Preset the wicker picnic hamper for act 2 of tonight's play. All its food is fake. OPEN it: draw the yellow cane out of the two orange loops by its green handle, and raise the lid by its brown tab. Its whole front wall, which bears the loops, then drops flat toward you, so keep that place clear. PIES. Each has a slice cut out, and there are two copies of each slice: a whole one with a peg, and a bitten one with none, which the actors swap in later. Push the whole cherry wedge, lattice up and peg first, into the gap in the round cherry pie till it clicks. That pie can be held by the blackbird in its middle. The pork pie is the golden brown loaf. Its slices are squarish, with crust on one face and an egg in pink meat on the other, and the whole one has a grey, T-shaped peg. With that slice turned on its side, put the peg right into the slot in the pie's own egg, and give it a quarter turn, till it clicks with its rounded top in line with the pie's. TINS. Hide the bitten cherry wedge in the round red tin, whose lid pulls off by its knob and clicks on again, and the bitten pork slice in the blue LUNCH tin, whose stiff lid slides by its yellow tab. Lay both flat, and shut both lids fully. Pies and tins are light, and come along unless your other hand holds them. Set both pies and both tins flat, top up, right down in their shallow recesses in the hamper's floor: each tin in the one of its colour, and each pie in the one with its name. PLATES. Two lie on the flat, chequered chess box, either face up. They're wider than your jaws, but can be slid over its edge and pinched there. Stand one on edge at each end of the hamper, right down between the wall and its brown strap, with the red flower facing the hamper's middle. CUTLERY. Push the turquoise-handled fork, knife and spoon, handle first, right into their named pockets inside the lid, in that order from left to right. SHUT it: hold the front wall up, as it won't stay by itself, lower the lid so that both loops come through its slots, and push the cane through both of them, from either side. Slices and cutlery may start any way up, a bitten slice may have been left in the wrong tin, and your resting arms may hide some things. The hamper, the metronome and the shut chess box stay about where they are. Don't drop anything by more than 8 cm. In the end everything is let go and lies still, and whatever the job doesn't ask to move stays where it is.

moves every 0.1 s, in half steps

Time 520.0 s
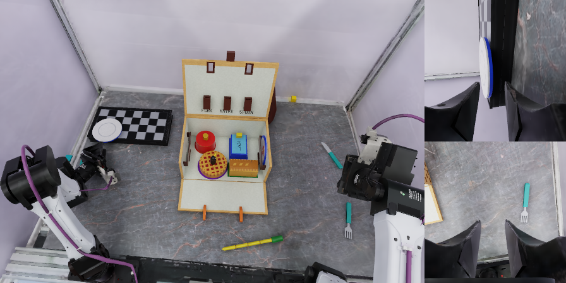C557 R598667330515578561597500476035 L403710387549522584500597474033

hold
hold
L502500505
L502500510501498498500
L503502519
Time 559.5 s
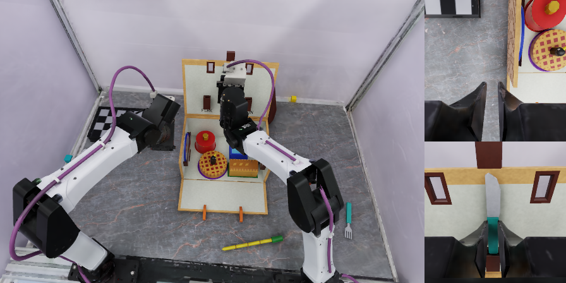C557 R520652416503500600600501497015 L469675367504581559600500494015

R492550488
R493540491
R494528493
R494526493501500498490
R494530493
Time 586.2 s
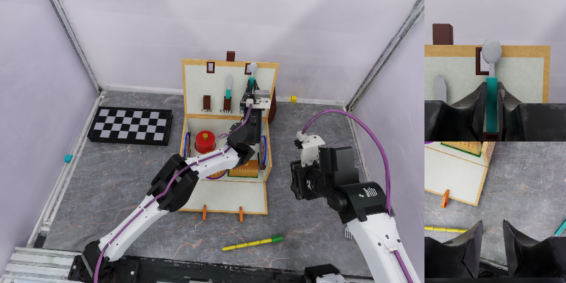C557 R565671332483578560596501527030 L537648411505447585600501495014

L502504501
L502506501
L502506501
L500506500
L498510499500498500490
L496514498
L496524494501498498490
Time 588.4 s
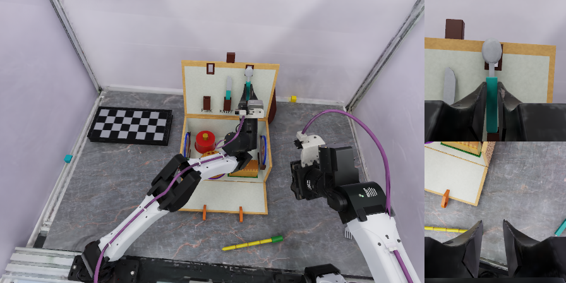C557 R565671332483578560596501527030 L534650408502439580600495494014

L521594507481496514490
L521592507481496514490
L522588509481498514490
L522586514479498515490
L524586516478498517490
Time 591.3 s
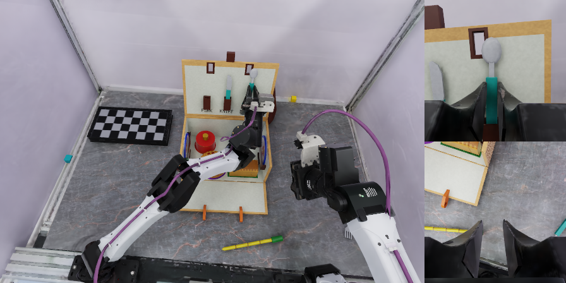C557 R565671332483578560596501527030 L538654411506453588600509498014

L491408485513506484490
L491406485513506484490
L491406485513506484490
L491406485513506484490
L490408483515506485490
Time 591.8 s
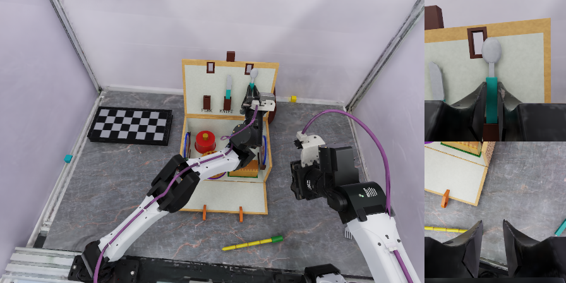C557 R565671332483578560596501527030 L538654412506454589599510498014

L490410483516506483490
L490424483515506485490
L494458489511504489490
L500508500
L506544511496498505490
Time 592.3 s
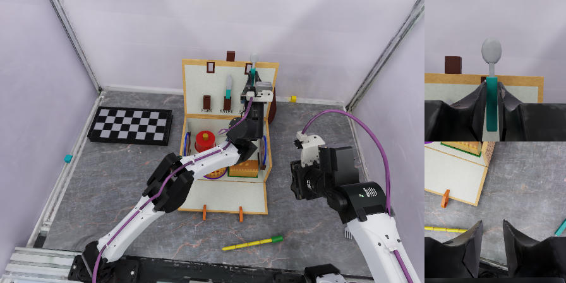C557 R565671332483578560596501527030 L536636408503445583600499495014

L509554515492498508490
L509554515492498508490
L509552515492498508490
L508546512492498508490
L503530508496498505490
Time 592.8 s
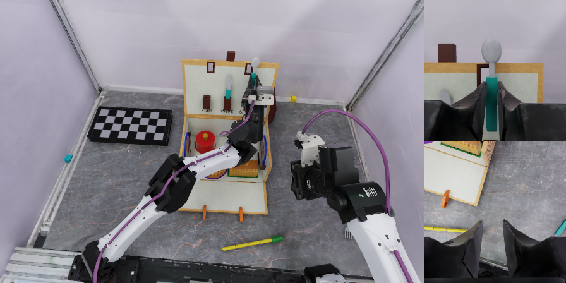C557 R565672332483578560596501527030 L537642409505447584600502495014

L498510506
L495500502
L495498502
L495498502
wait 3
L496500509495498502490
L493502517490498502490
L491502522488498502490
L488498523490498498490
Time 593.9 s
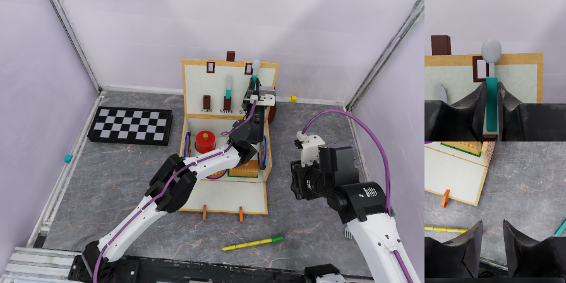C557 R565672332483578560596501527030 L538645410507450586600505495014

L485496520493498495490
L483494515496498494490
L485492509500498494490
L488496504500498494490
L490502504
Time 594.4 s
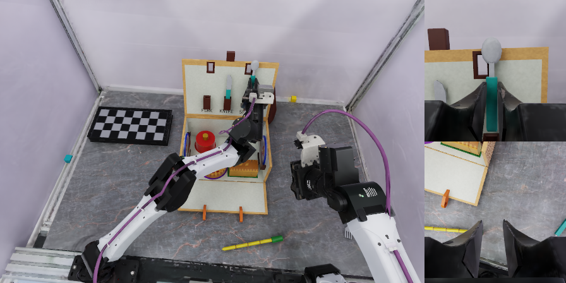C557 R565672332483578560596501527030 L538647412506452588600505495014

L490502504
L490502504
L490502502
L490502502
L490502502
L490502502
L492502503
L492504503
L494506504
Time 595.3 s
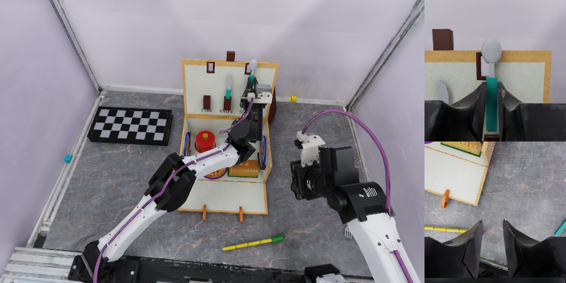C557 R565672332483578560596501527030 L536646412504452587600502496014

L498506504
L501506503
L502504501
L503504499
L503504499
L503504499
hold
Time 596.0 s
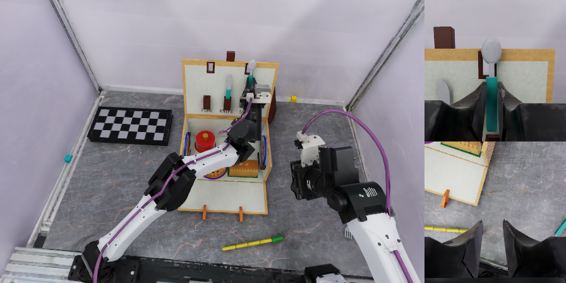C557 R565672332483578560596501527030 L536647412504452588600502496014

hold
L503506499
L505508498
L506510496
L507514494
L507514494
L507512494
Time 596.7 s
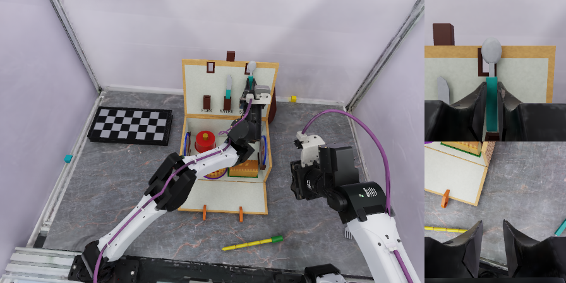C557 R565672332483578560596501527030 L536648412504452588600502496014

L504508495
L503506497
L503506497
L503504497
L503504497
L503502497
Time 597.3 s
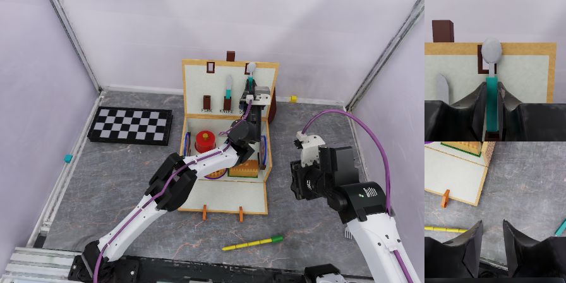C557 R565672332483578560596501527030 L536649412504452588600502497014

hold
L502498496
L502496496
L502496496
L502498496
L501498498
hold
L503498497
hold
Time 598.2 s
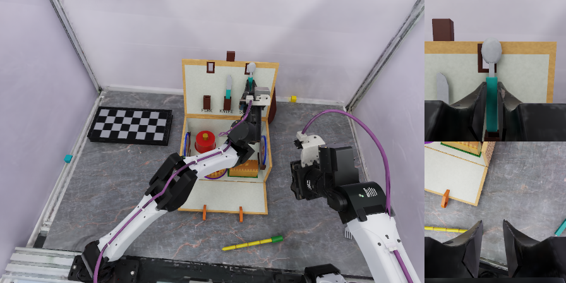C557 R565672332483578560596501527030 L536649412504452588600501497014

L503498497502502501490
L502498496504500502490
hold
L501496498
hold
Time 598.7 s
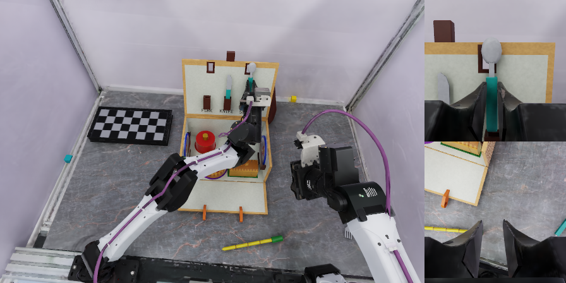C557 R565672332483578560596501527030 L536649412503451587600502497014

hold
hold
hold
L502498501
L503494499
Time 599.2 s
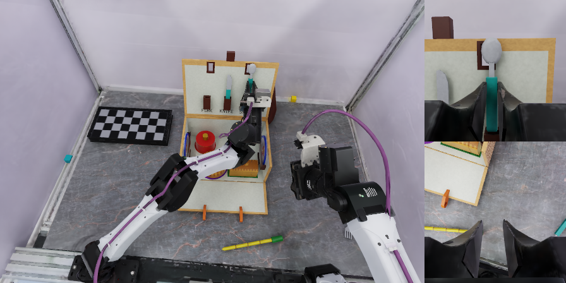C557 R565672332483578560596501527030 L536650412504452587600503497014

L501490498
L501490498
L501490498
L500492500
L500492500
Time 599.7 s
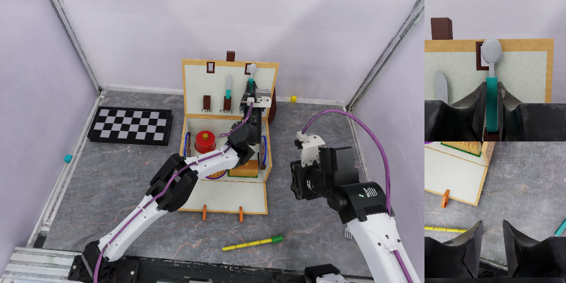C557 R565672332483578560596501527030 L536650412504451587600503497014

L499496497
L497502497
L499516493
L498530490
L500548489
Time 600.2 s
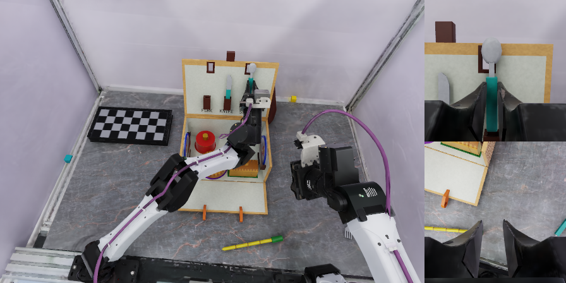C557 R565672332483578560596501527030 L536649411503449586600501496014

L500560489
L500558494
L502566494493500506490
L505572498490498509490
L506578500489498511490
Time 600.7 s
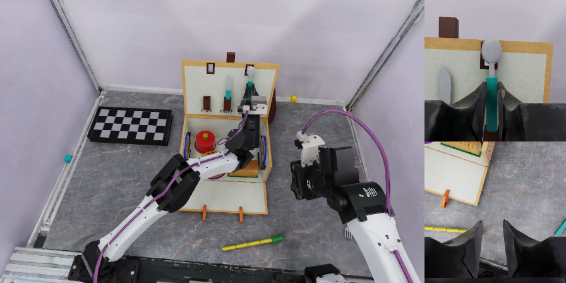C557 R565672332483578560596501527030 L535650408503445583600497494014

L507582503484496513490
L509588504483496515490
L508594506483496515490
L510596506480496516490
L511596509480496518490
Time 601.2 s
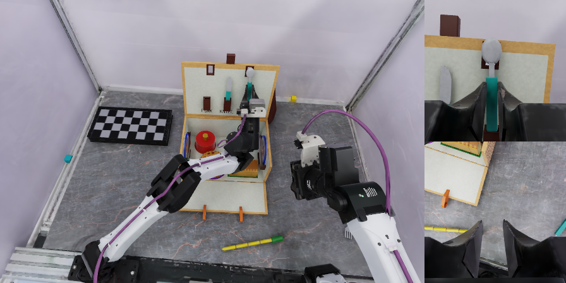C557 R565672332483578560596501527030 L535650407502442582600494494014

L512596512479494519490
L512596514477494519490
L514596514477494519490
L513596516477494519490
L513596516476494521490
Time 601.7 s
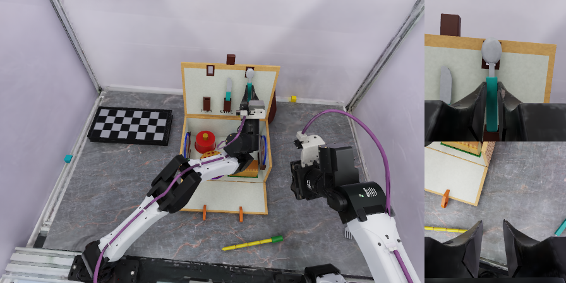C557 R565672332483578560596501527030 L535650406502441581600494493014

L511592515477494519490
L513590516477496519490
L514590519476494521490
L513590521474494522490
L514590523474494522490
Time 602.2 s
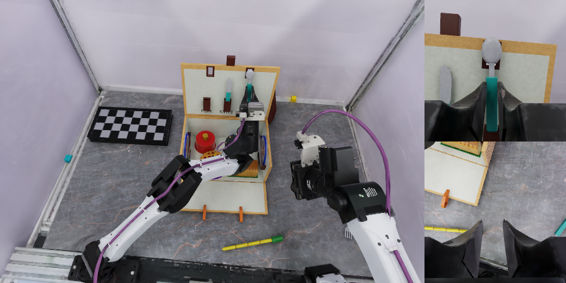C557 R565672332483578560596501527030 L535650405502440580600493493014

L514590523474494522490
L514590523474494522490
L514588523474494522490
L514590523474494522490
L514590523474494522490
L500500500500500500490
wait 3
L500496500
L499490497
L500482496
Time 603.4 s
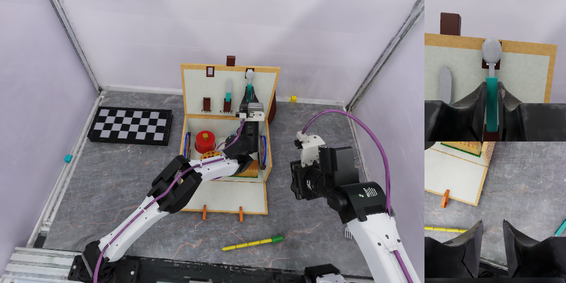C557 R565672332483578560596501527030 L534650405502440580599493493014

L500476494497498503490
L503470499494498504490
L504464502491498505490
L502460512488498508490
L500454520485496509490
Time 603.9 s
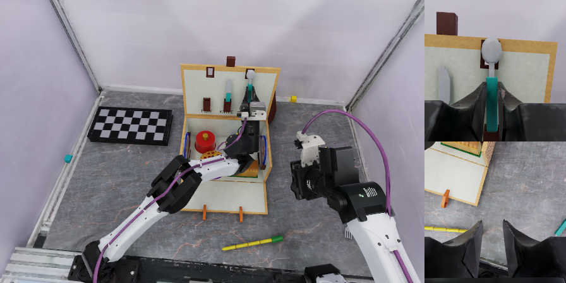C557 R565672332483578560596501527030 L535650405503442581600496494014

L499448523486496507490
L497444527487496505490
L495440528490496504490
L492432525492496503490
L489430517
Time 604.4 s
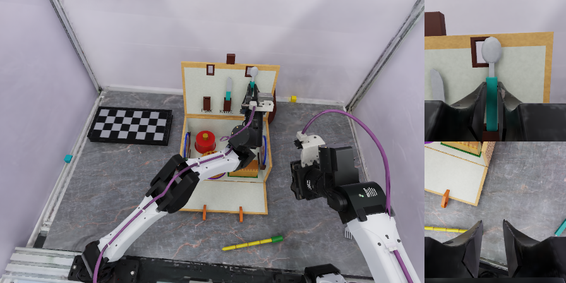C557 R565672332483578560596501527030 L537651409505451587600505497014

L487430510502500494490
L483428504506502490490
L483424499508502486490
L482418497511502483490
L481414494514504482490
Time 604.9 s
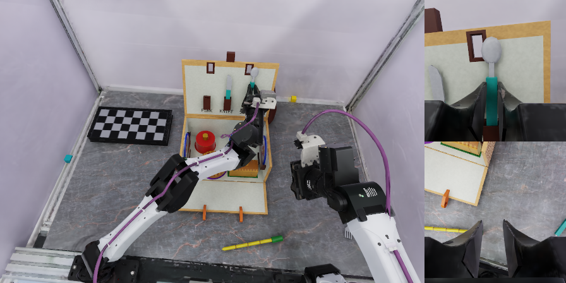C557 R565672332483578560596501527030 L538653411506457590599511498014

L481412494515504480490
L482416490515504480490
L485418489514504482490
L488430488512504486490
L489448489510502491490
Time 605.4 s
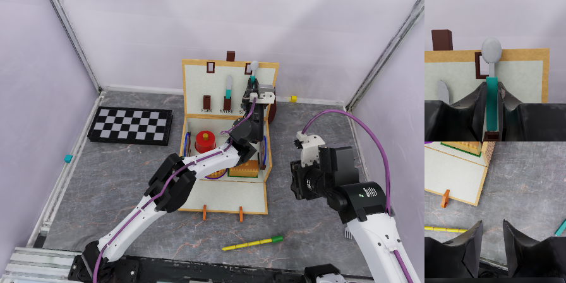C557 R565672332483578560596501527030 L537644411504452588600503497014

L494472493508502497490
hold
L505518504
L504524506498498506490
L504524506496498505490
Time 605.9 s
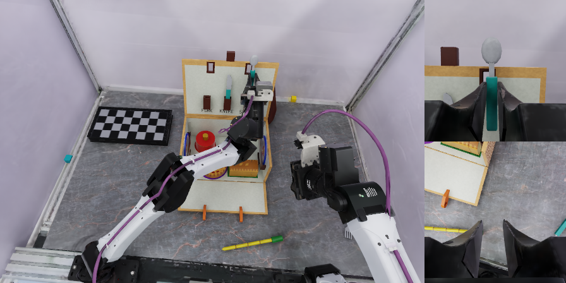C557 R565672332483578560596501527030 L536640409504449586600500496014

L504524506496498505490
L502524505496498505490
L502522505496498505490
L502522505496498505490
L502522505496498505490
L502522505496498505490
L504528512493498506490
L505534519491498507490
L505540524488498508490
L503538525489498506490
L499530517490498502490
L497522512494498498490
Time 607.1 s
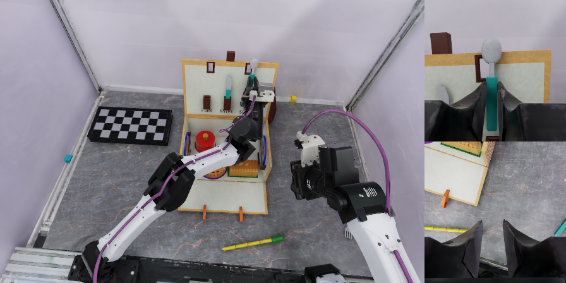C557 R565672332483578560596501527030 L537646412506453588600506497014

L498520506
L498522504
L498526504498500495490
L497522503498500495490
L496516500499500493490
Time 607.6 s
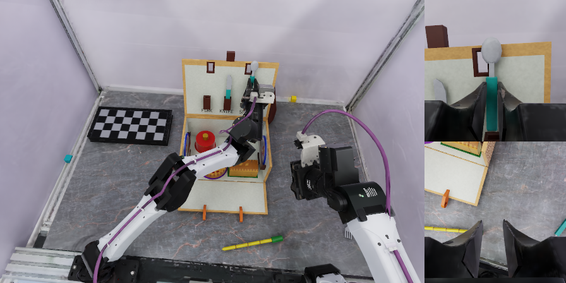C557 R565672332483578560596501527030 L537648413506454589600507497014

L496514500499500493490
L496514500499500493490
L495516502498500495490
L495516502498500495490
L497514503
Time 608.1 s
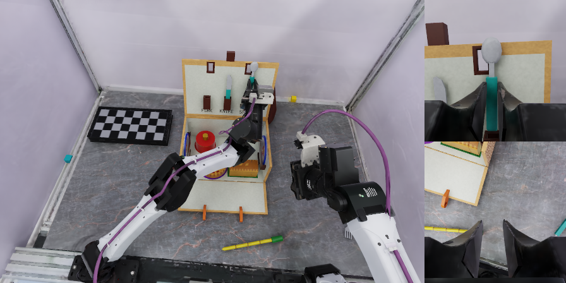C557 R565672332483578560596501527030 L537649413506454589600506496014

L497510501
L497504501
L497502501
L499504502
L499504502
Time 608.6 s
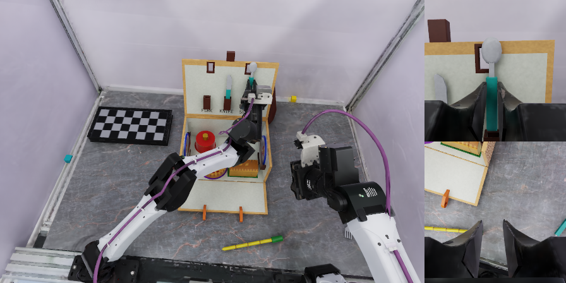C557 R565672332483578560596501527030 L537649413505454589600504497014

L502504501
hold
hold
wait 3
L502502496
L502506494
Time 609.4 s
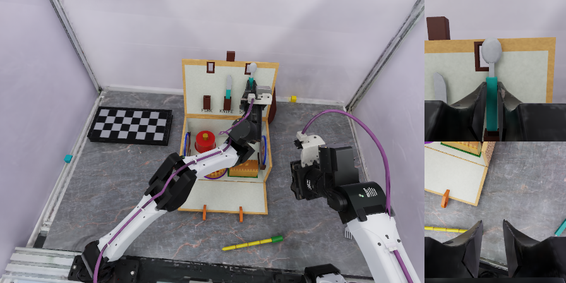C557 R565672332483578560596501527030 L537650413505455589600504497014

L501510492503500499490
L503512488
L502520486
L502532484
L504546484
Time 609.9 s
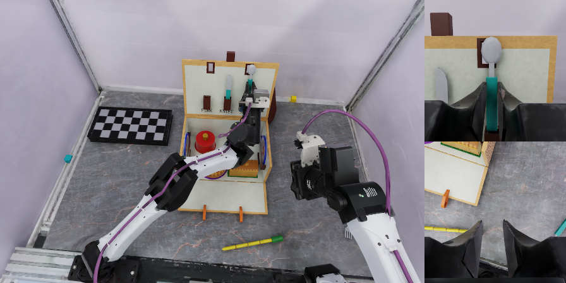C557 R565672332483578560596501527030 L536651412504451587600501496014

L503560488
L506568490493496506490
L508576492490496509490
L510582496486496512490
L512584498485494515490
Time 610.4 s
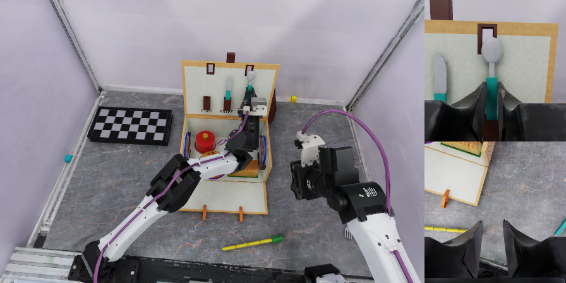C557 R565672332483578560596501527030 L536657410504451587600500495014

L505562498488494512490
L502532494495496507490
L502528494495496507490
L502528494495496507490
L502528494495496507490
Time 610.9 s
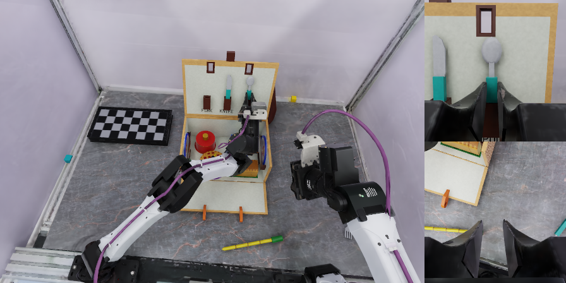C557 R565672332483578560596501527030 L536661409504452588600501495014

L502528494495496507490
L502528496494496508490
L502528496494496508490
L502528496494496508490
L503528497492496508490
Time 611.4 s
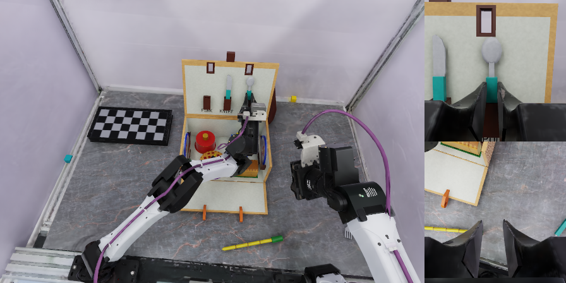C557 R565672332483578560596501527030 L536661409505451587600500494014

L503526499492496508490
L504526500492496510490
L504526500492496508490
L504526502492496508490
L503524503492496508490
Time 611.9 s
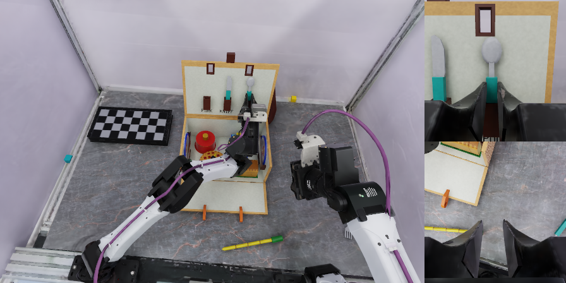C557 R565672332483578560596501527030 L536661408505450587600501495014

L501524503493496506490
L501522503494498504490
L501522503492498503490
L500522504492498503490
L500522504492498503490
L500522504492498503490
L500522504492498503490
L500522504492498503490
L500522504492498503490
L500522504492498503517
L500522504492498503517
